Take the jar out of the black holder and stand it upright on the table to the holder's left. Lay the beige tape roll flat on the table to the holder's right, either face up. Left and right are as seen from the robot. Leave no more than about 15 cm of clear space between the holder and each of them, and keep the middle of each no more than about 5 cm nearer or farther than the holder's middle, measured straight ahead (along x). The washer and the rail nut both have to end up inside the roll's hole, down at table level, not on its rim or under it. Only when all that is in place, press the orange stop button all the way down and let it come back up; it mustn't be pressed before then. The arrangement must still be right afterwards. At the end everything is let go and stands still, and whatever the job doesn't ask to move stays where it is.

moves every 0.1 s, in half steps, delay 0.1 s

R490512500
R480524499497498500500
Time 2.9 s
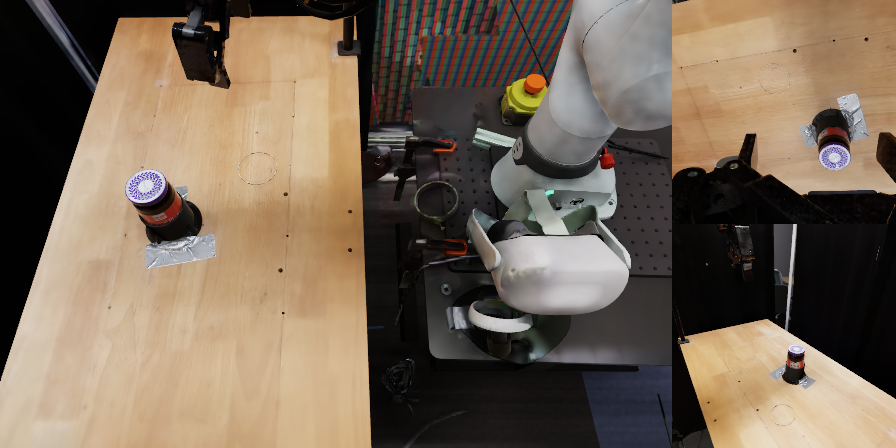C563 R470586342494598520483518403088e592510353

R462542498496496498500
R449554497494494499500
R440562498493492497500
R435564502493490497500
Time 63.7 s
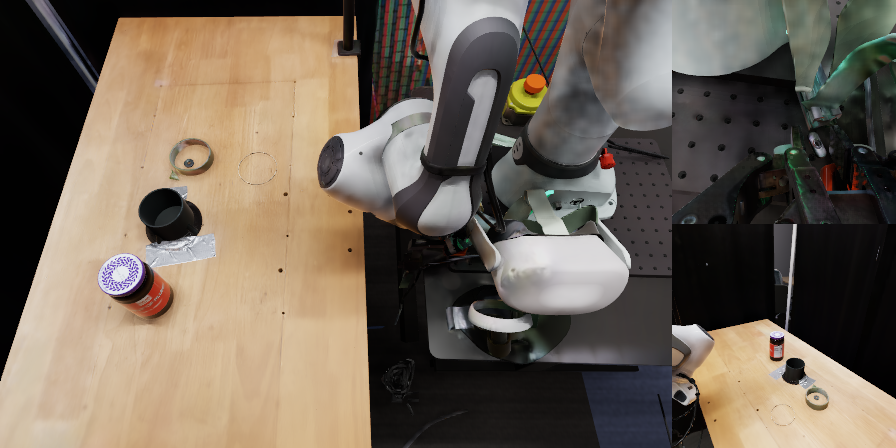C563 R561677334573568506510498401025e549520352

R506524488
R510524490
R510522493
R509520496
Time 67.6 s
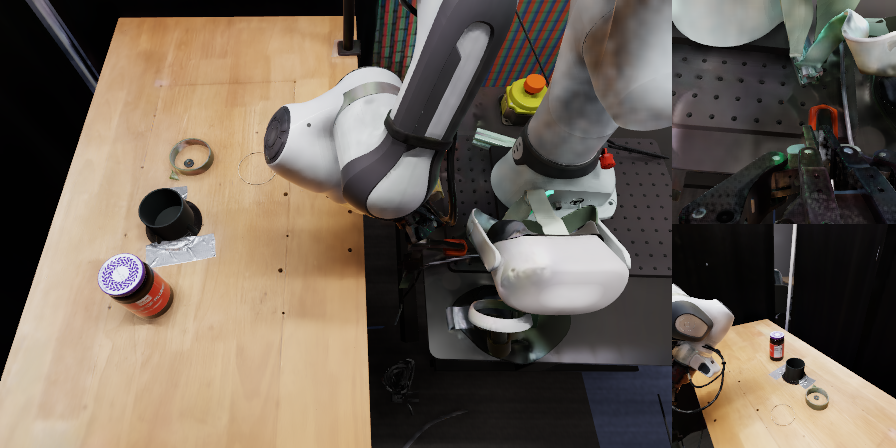C563 R541664333570572506508500400009e557516353

R443464531501512502491
R438468537504516502491
R430472540505518504491
R445474534506514501491
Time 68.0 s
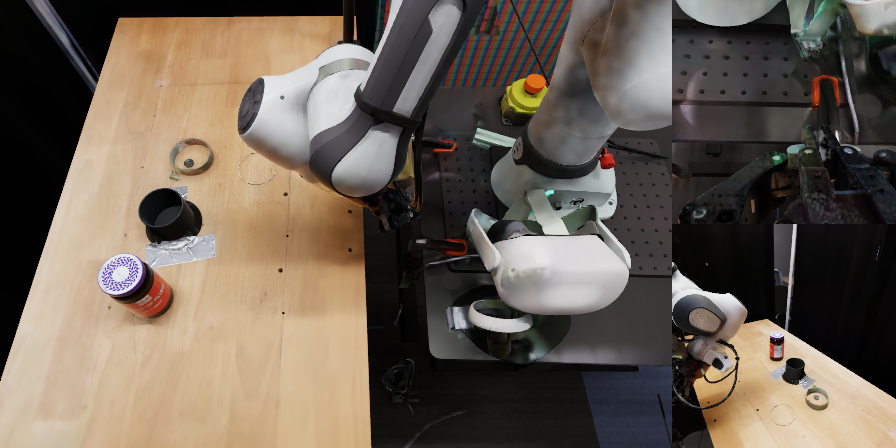C563 R531662335567575501500501400009e557516355

R438478537506516501491
R430482540506518501491
R445486534504514499491
R436488538504516499491
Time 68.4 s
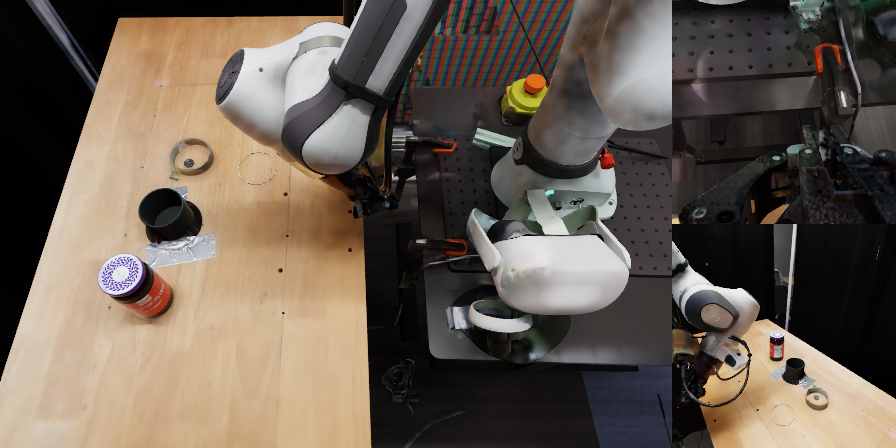C563 R522661339563578497492503400009e556517356

R430490540506520501491
R444490535504516499491
R436490538503518500491
R428492541504520502491
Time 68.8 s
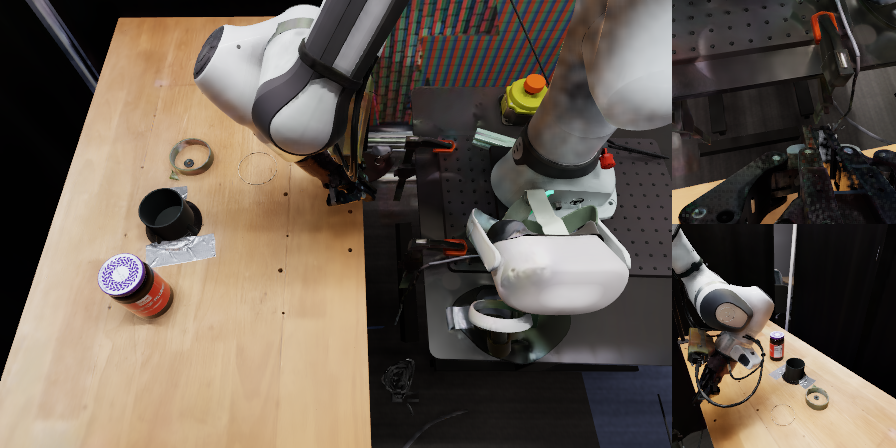C563 R512661343559580493483504402009e553518358

R443492533503514500491
R433494537504516502491
R426494538505520504491
R440494533504516502491
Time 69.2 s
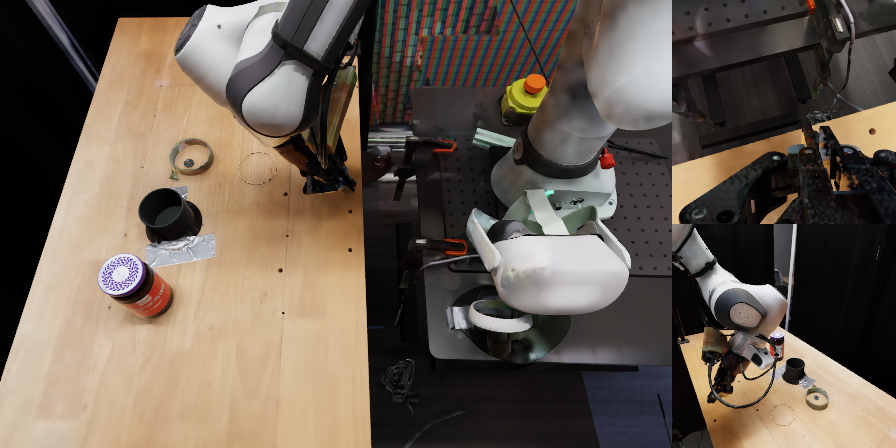C563 R503661347556582489474505404009e550520360

R432496536503518505491
R425498539503520505491
R440498533502516503491
R432498536503518505491
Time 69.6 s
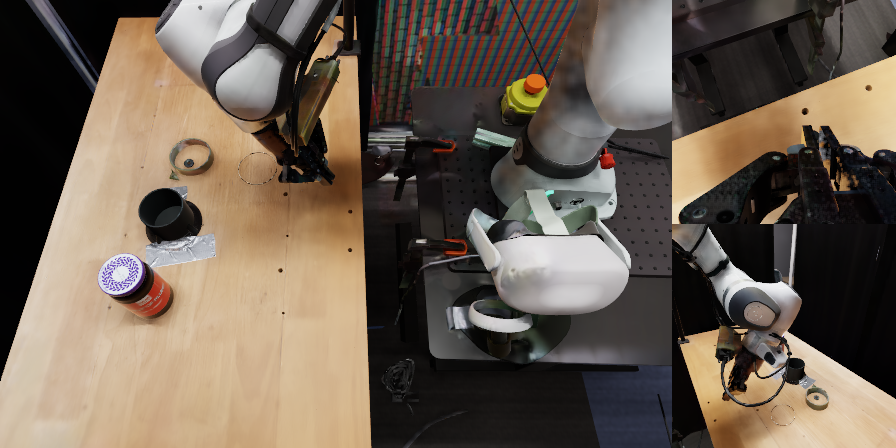C563 R494661351551585487466507406009e547521362

R423498537502520506491
R438498530501518504491
R430498533502520506491
R422500536502522506491
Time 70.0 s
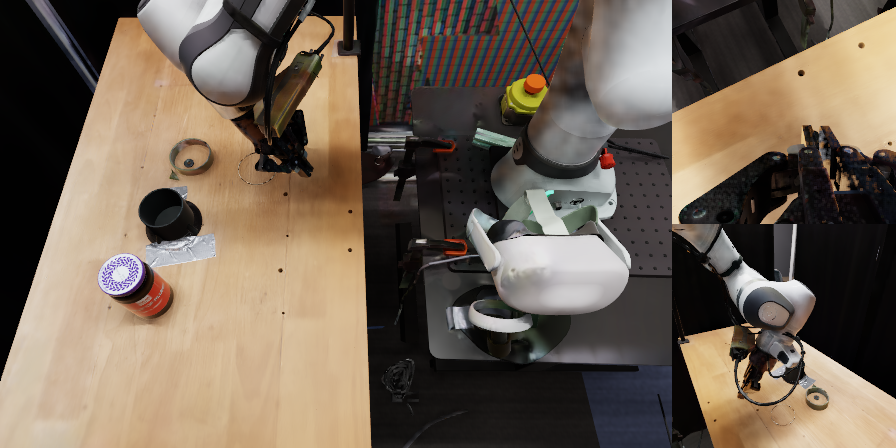C563 R484661355547587485458507410009e544523364

R438498527501518504491
R430498530499520506491
R423498533500522507491
R436498528499518506491
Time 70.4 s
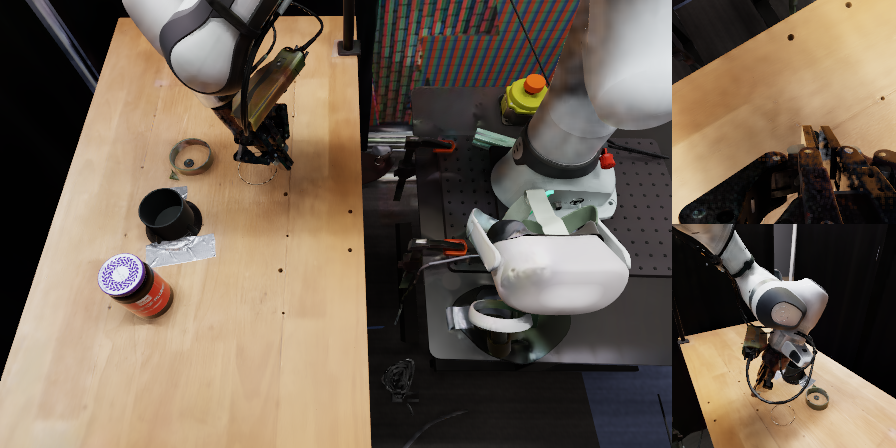C563 R475661358542589484450507414009e541526365

R430498533499520506491
R424500534500524507491
R438498530499520506491
R432500531499520506491
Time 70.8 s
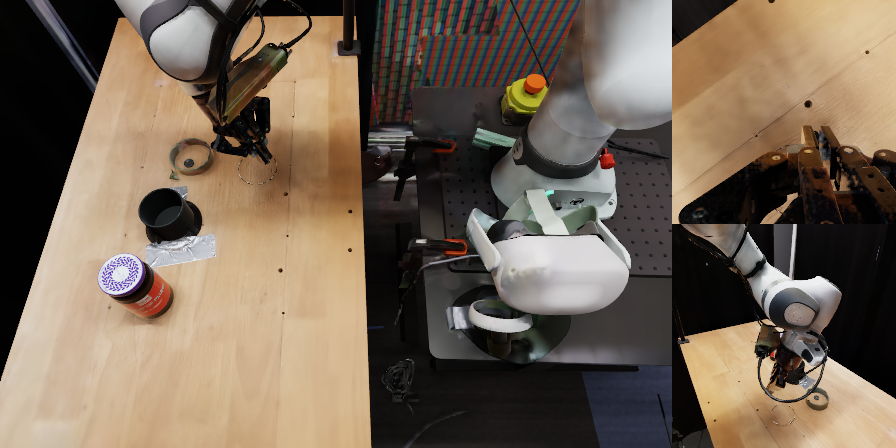C563 R465661362536592482442507419009e537528366

R422500536500522507491
R438498530499518506491
R430500533499520506491
R422500536500522507491
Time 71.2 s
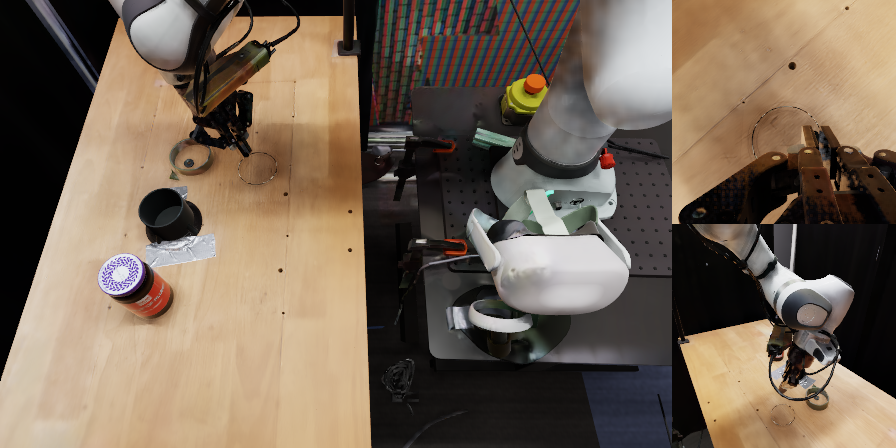C563 R455662366530593481435505424009e534531368

R436500531499518506491
R431502534499520506491
R423506537499522506491
R439504531498518504491
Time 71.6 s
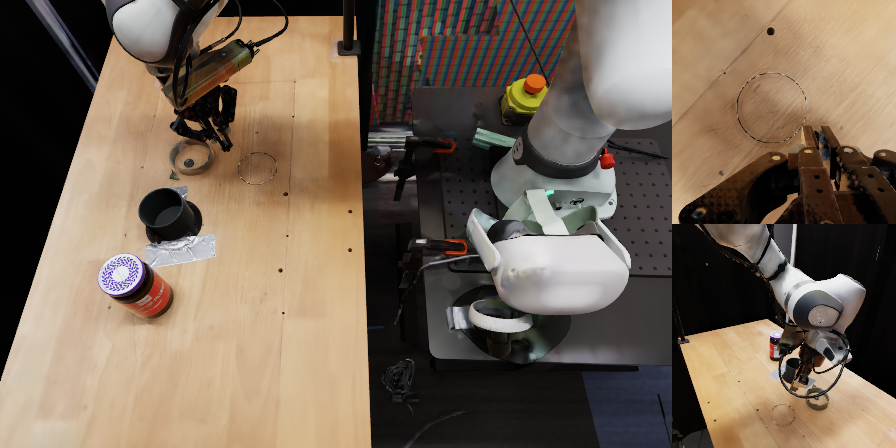C563 R446662369524595480428504430009e531535369

R437512532497518507491
R440518530497518507491
R440520530499518506491
R457514526498514504491
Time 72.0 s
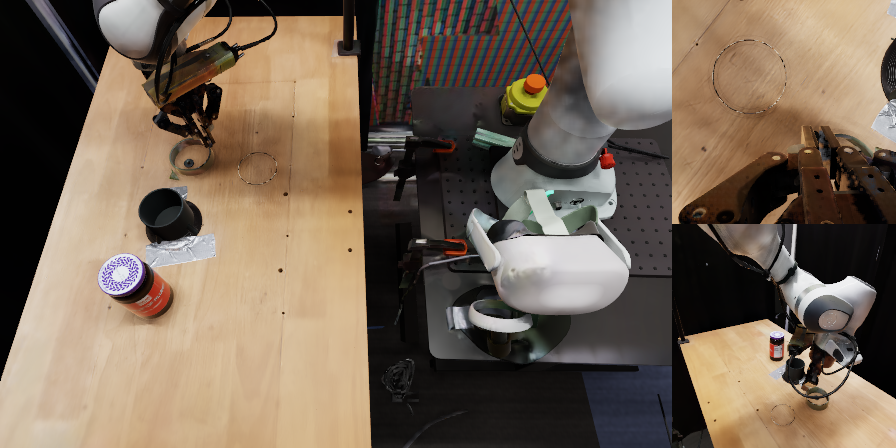C563 R437664373519596480423502437009e527539370

R463516521496508501491
R469516519496506501491
R472516520
R477516519
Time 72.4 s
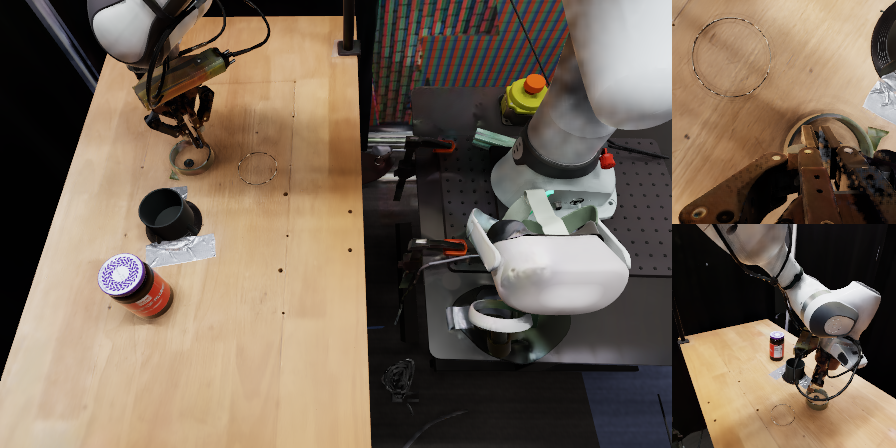C563 R432667374516597480421501439009e524542371

R479514519
R481512518
R481512518
R481510518
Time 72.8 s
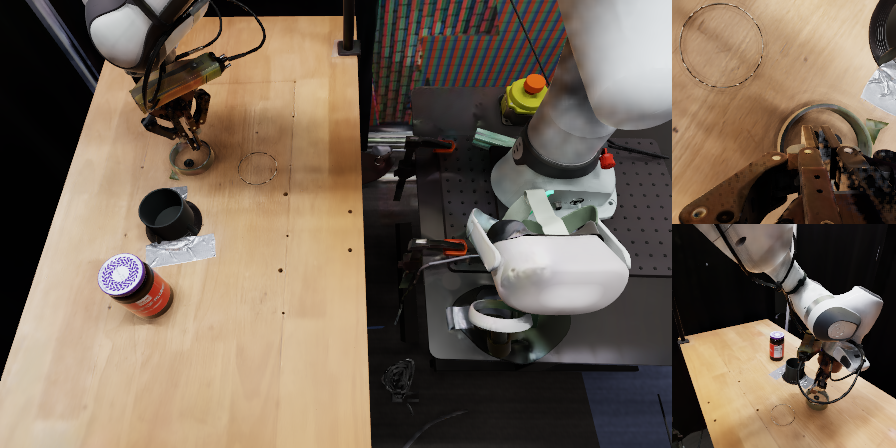C563 R429669375516597480420501440009e522546371

R487506516
R492502516
R496498515
R498496514
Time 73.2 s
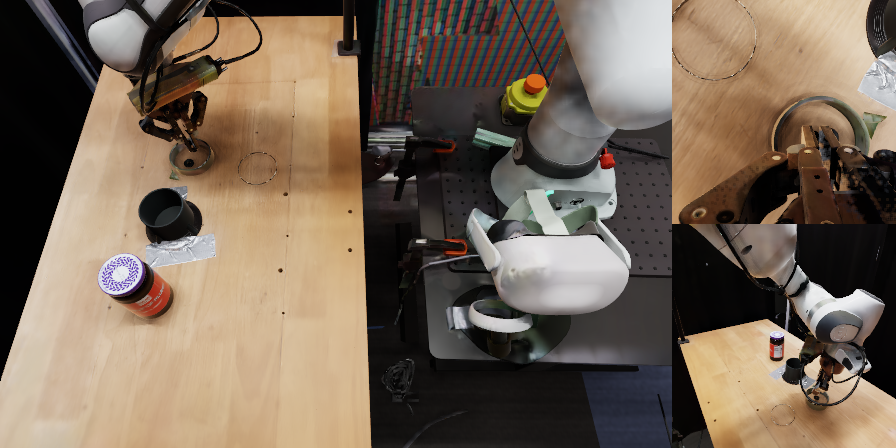C563 R427671375515597480420500440009e521548371

R499494513
R502494513495502496491
R503496510495502496491
R503496505497500495491
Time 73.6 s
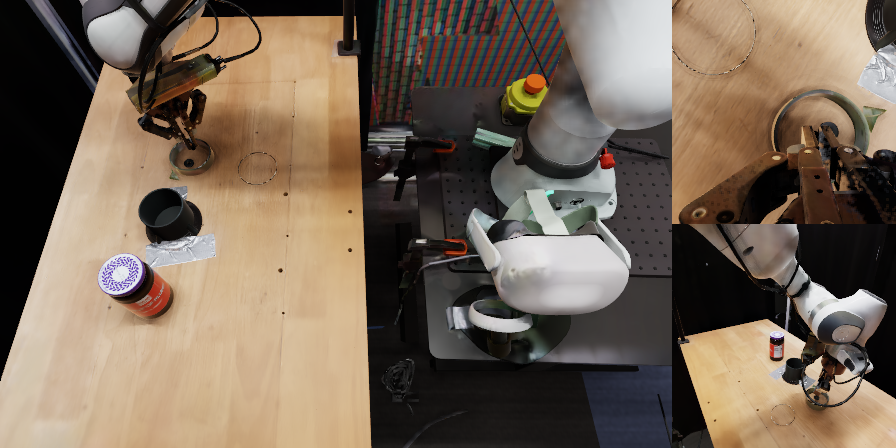C563 R427671377515597480420500441009e521548372

R503498498
R501498494
R501500494
hold
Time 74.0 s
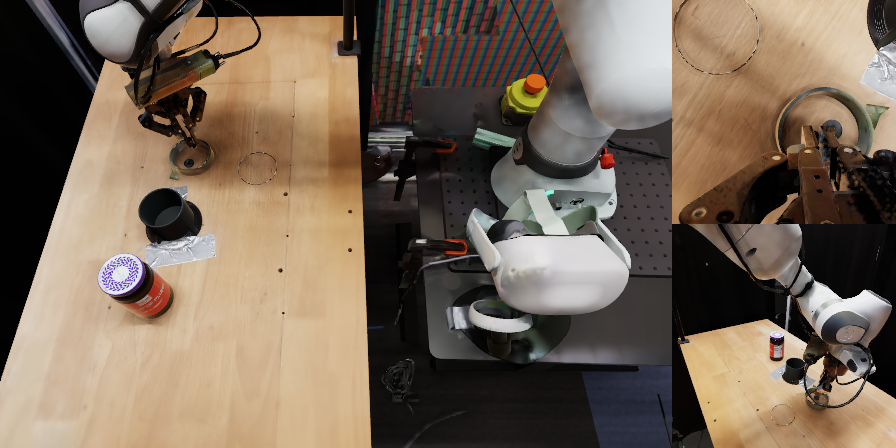C563 R427671377517596478419501441009e520549373

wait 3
R501512504
R501524504
R501532504
R498536504
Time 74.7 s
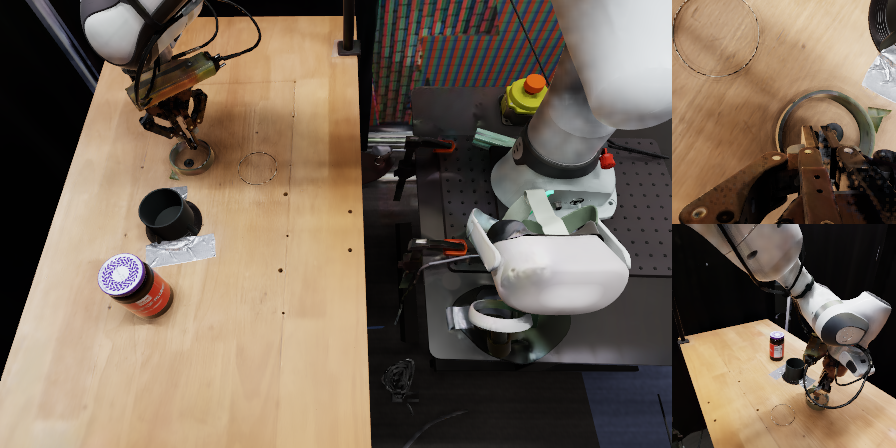C563 R428672377518596478419501441009e520550373

R493534505
R491524504
R489520505502498506491
R486518505502498506491
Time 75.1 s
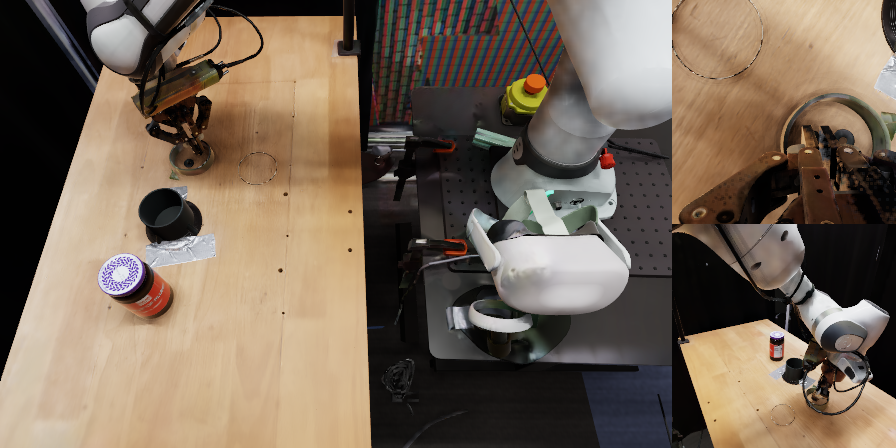C563 R429676377519595477420502441009e518552373

R486520505502498506491
R486524505502500506491
R488522504502500506491
R488516504502500506491
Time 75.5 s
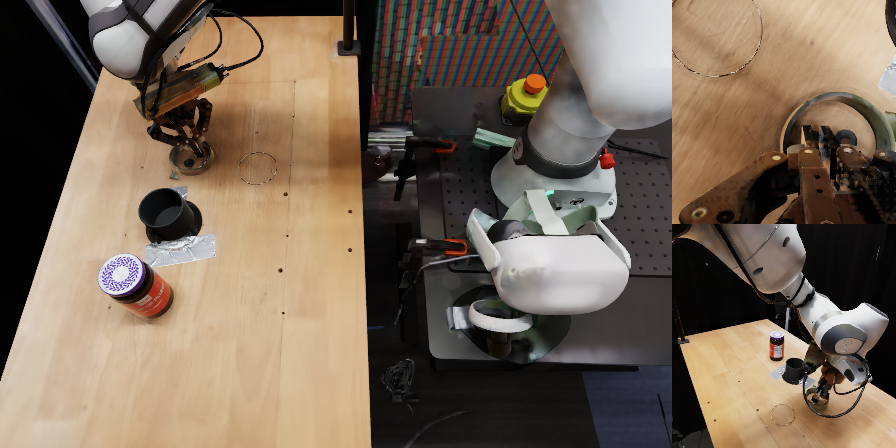C563 R429678377520595477420502440009e518553373

R488510504502500506491
R488506504502498506514
R488504504502498506510
R488506504502500506509
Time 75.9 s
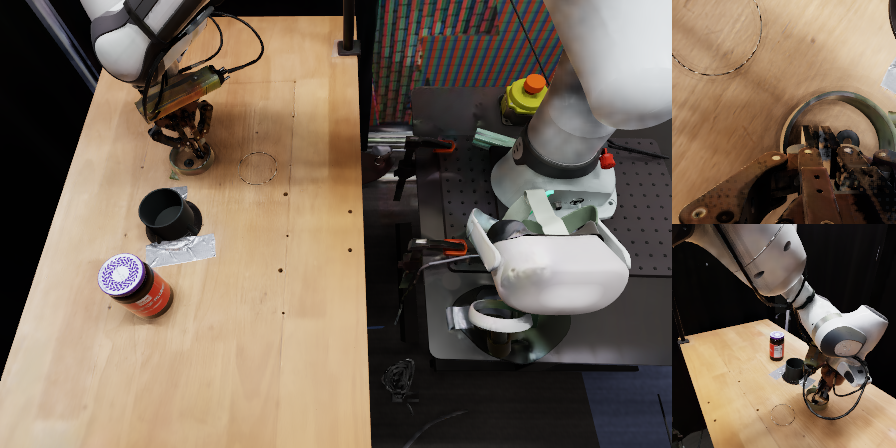C563 R428679377519595477420502440013e517554374

R491506504
R496506501
R500504500
hold
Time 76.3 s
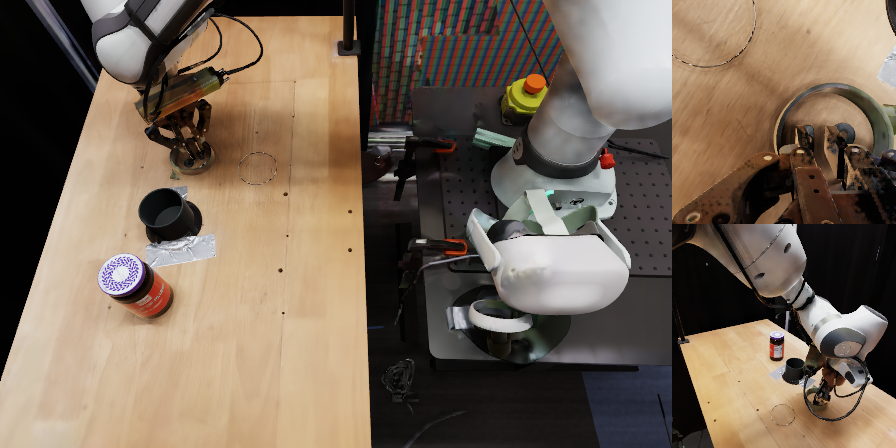C563 R427680378517596478420501440018e517554374

hold
hold
R504498499
R504498499
R504498499
hold
hold
R502496499
R502496499
R502496499
R502496499
R502496499
R500496500
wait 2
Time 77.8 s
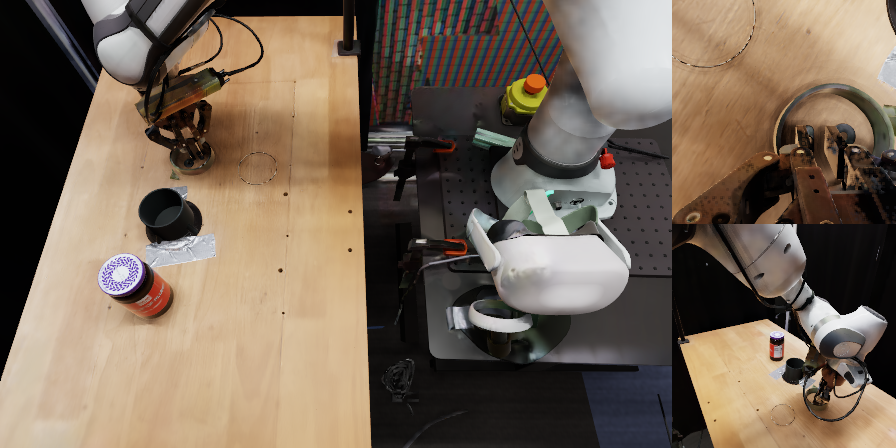C563 R427680378517596478420501440018e517554374

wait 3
R503476500
R501454502
R511418502500500500481
R526392501499500498481
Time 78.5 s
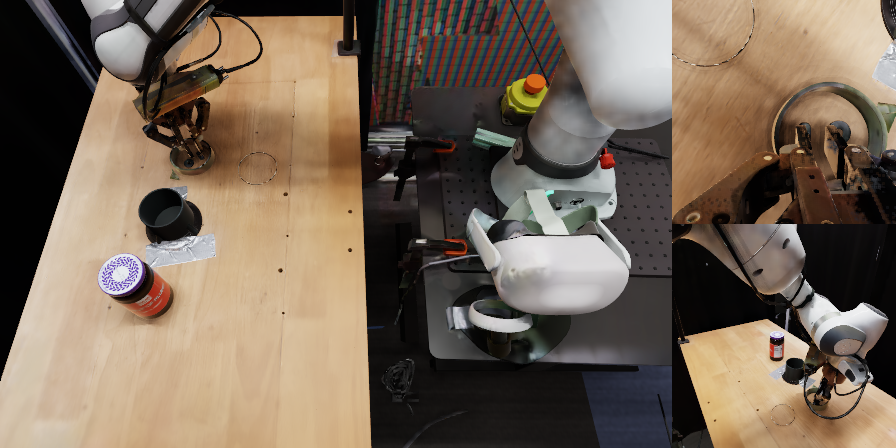C563 R426677378516596478420500440017e519552373

R558402506498502497485
R586424510496504498494
R591454511495506496500
R601472511496506498500
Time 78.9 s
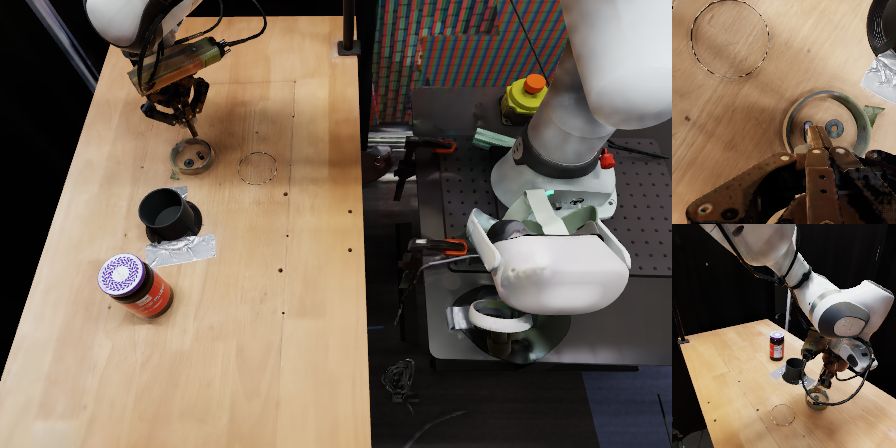C563 R431664379515596478419499441000e525542373

R600482513497506500500
R587486509
R589482511497506502500
R590480512498506504500
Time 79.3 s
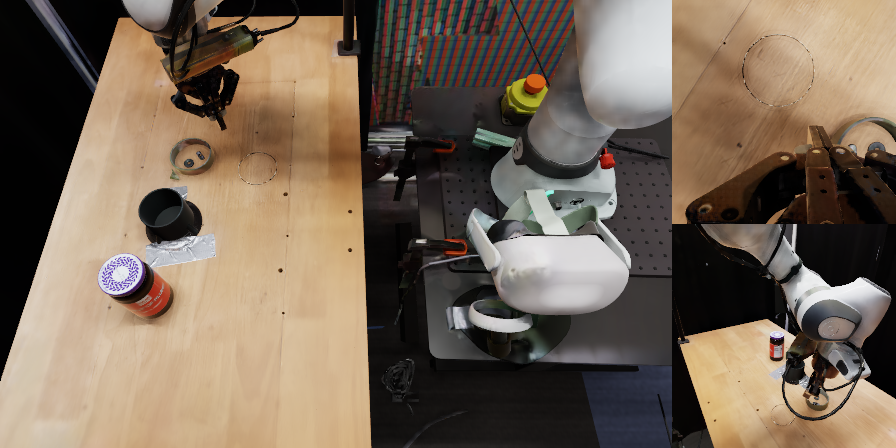C563 R445662381516596476418499443000e533533373

R578480513498506504500
R584478514498506504500
R586476515498506504500
R576478514499506506500
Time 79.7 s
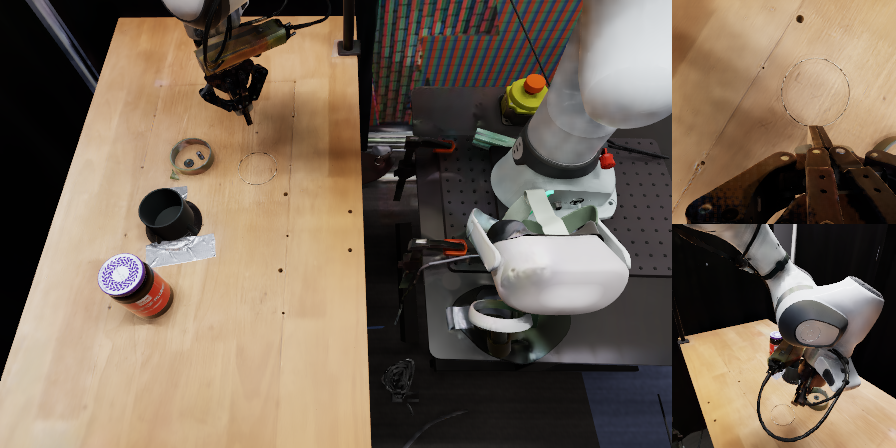C563 R458660382515595474416498445000e541527372

R579478515499506506500
R582476515497506507500
R572478515499506506500
R576476517499506506500
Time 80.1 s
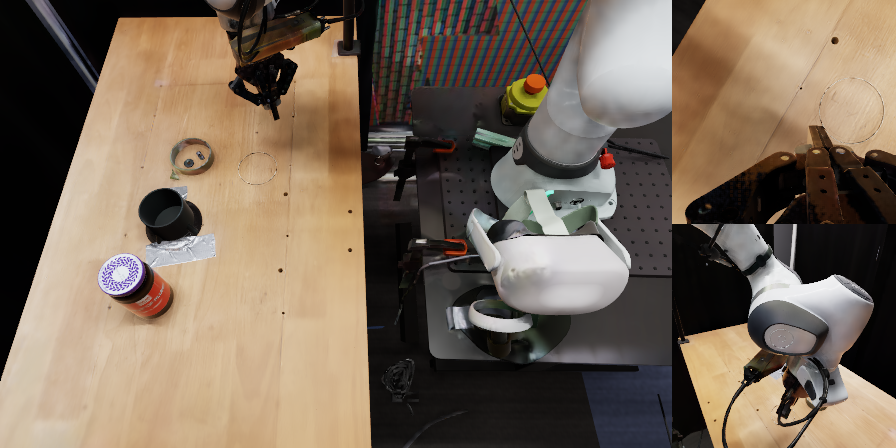C563 R470658384514595472415497448000e550521371

R579474518499506506500
R568476516497506507500
R570474516497506507500
R574472518497506507500
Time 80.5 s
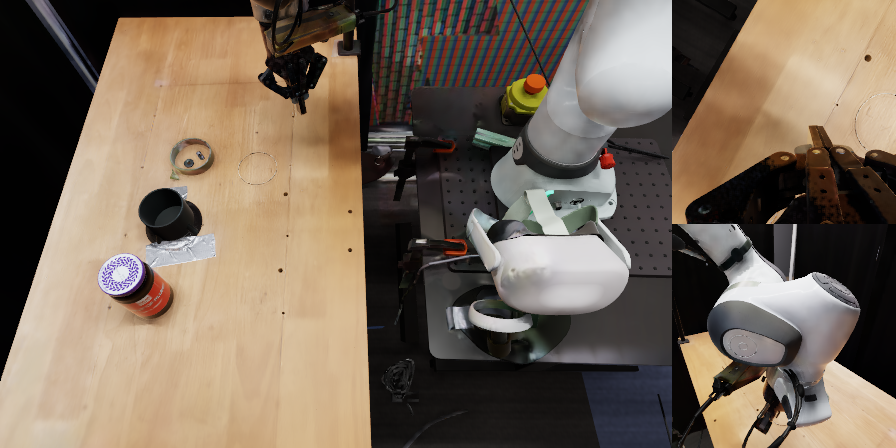C563 R483656386512595471414496450000e559516370

R566474517499506506500
R569474517499506506500
R572472518499506506500
R563474516500506507500
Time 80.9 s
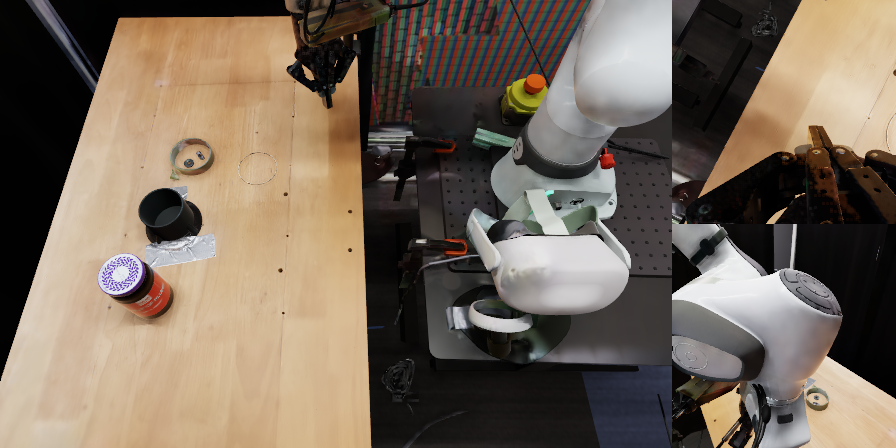C563 R495654388511594469412495452000e568513367

R567472519500506507500
R573472520500506507500
R564472521500506507500
R569472522499506506500
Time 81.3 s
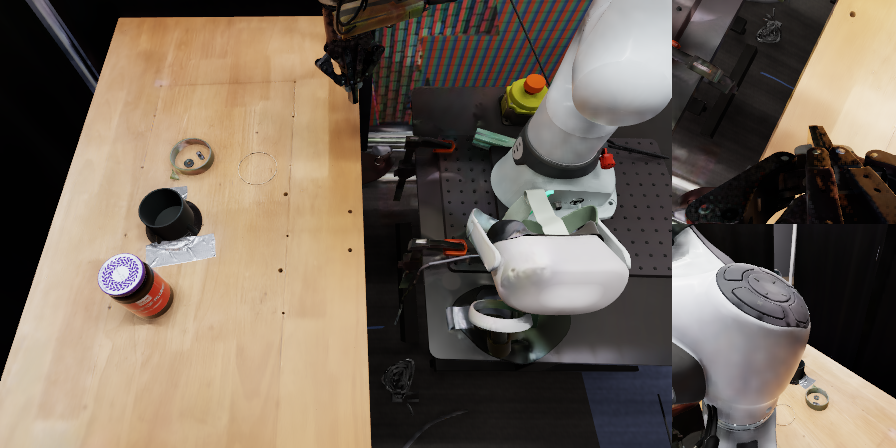C563 R507653389509594468411493455000e577511365

R573470524499504506500
R568470523
R575470526500504503500
R582468525500504503500
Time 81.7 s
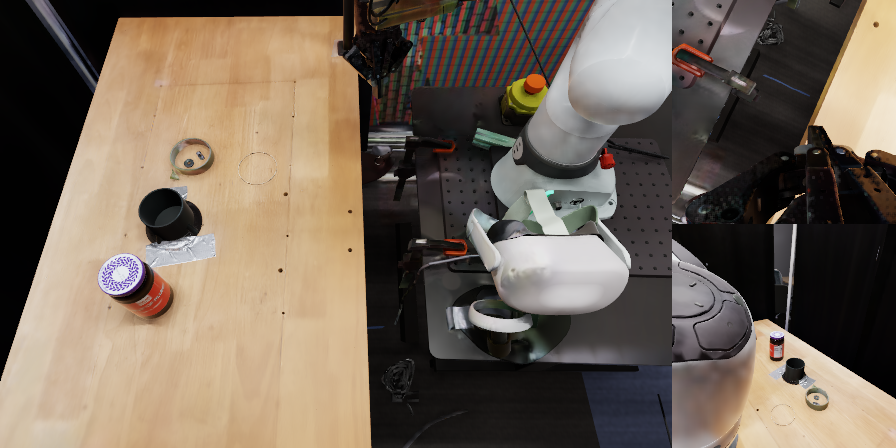C563 R518651391506594467410491458000e587510361

R573468524
R577468526498504504500
R580468529
R571470528497504502500
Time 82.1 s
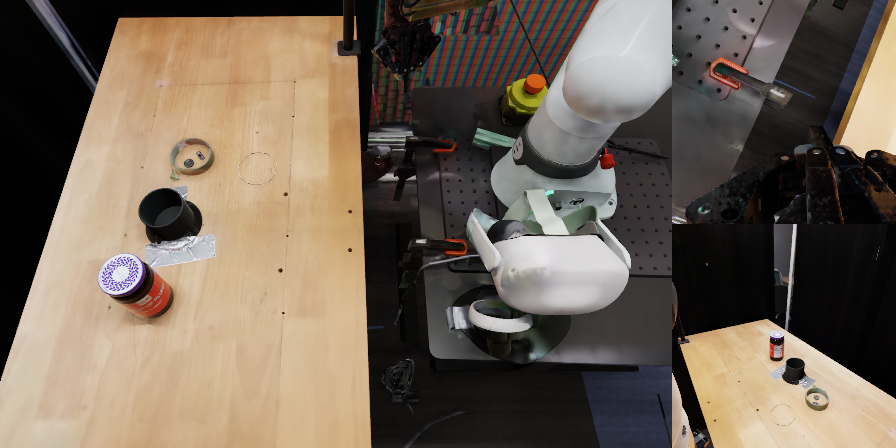C563 R530650393505594466409490460000e596510357

R576472532497504502500
R580474534498506501500
R573476534
R577476536500504503500
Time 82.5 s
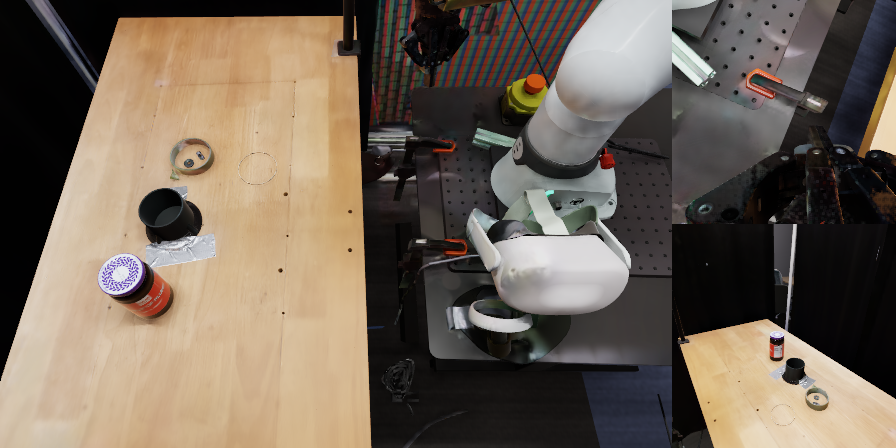C563 R542649396503593464408489463000e603512352

R582478540500504503500
R574478538500504503500
R579480542498506501500
R583482544498506501500
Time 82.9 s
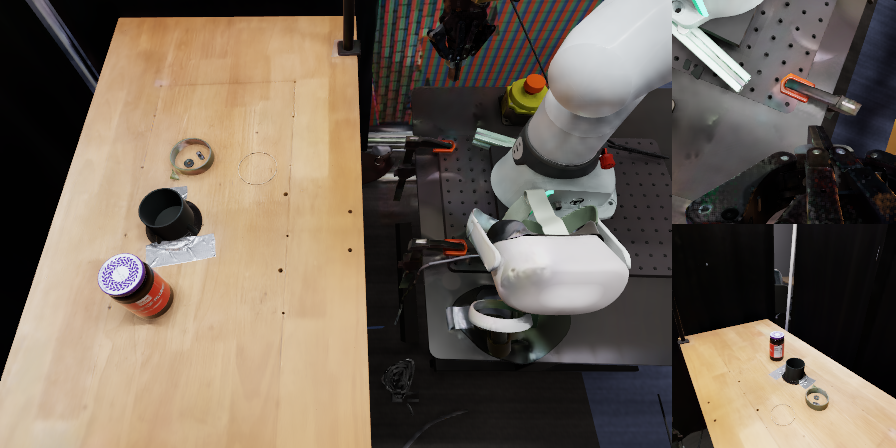C563 R553649399501593463407487465000e607513347

R577482543
R582484547498506501500
R586486549498506501500
R580486547
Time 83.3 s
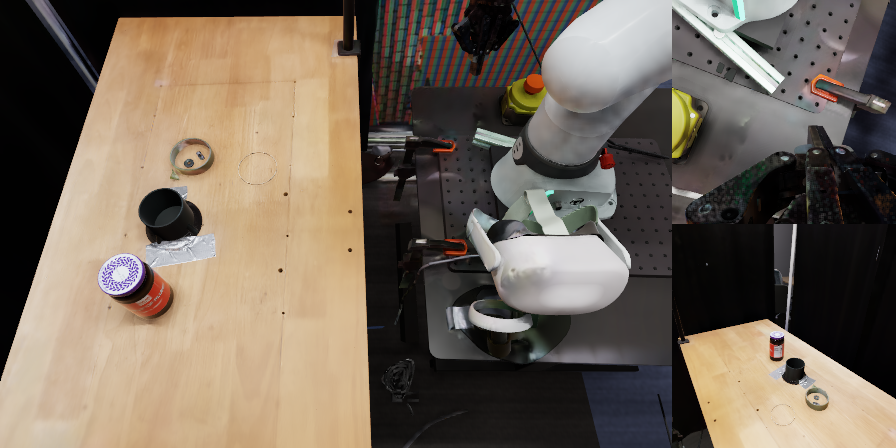C563 R563649403498593463407485467000e608514344

R585486550497506500500
R593488554496506498500
R588486555495506496500
R595488558495506496500
